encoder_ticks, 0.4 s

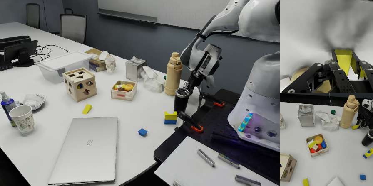R joints -71 57 26 -135 18 193 -100, 370 -258 17, 28 13 -95, -43 90 0, 29. Camera -13 594 599, 56 -64 -53, -75 -67 1
1243,2692,2349,514,2248,4241,906,29

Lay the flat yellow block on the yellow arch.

1241,2688,2350,509,2248,4241,907,0
